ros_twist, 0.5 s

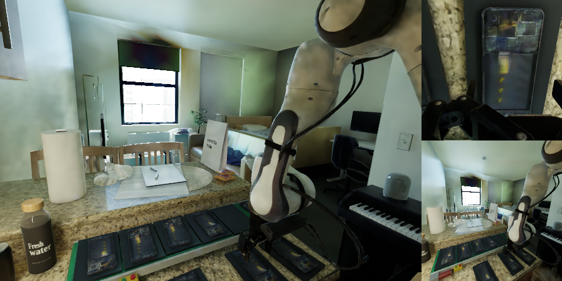R 404 41 52, 1 1 -100, 0 100 1, 89. Camera -20 470 547, 85 -48 -20, -48 -87 4

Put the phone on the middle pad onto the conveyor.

twist: {linear: {x: -0.001, y: -0.002, z: -0.035}, angular: {x: 0.00, y: 0.00, z: 0.00}}
gripper: {position: 0.089}
